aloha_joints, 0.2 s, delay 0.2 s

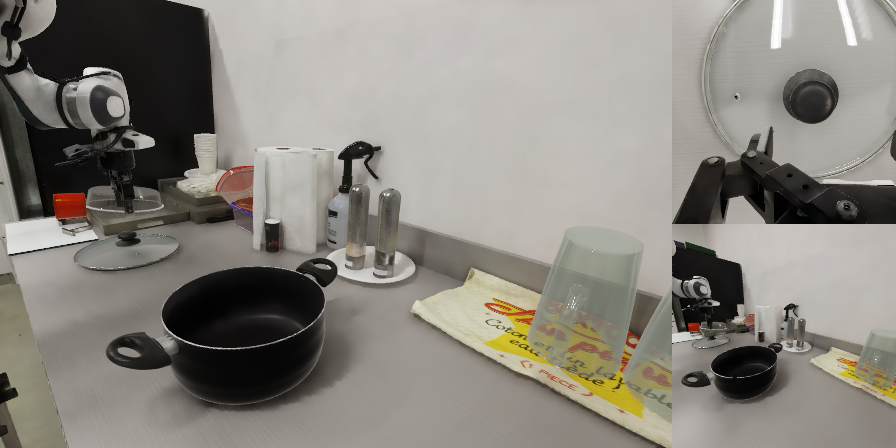R joints 25 37 17 -102 -17 138 56, 504 431 112, 1 2 -100, 6 100 2, 84. Camera 257 -588 387, 67 67 -31, 71 -70 4
[0.431, 0.643, 0.297, -1.785, -0.291, 2.402, 0.978, 1.00]

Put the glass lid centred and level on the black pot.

[0.436, 0.652, 0.289, -1.798, -0.301, 2.431, 0.987, 1.00]
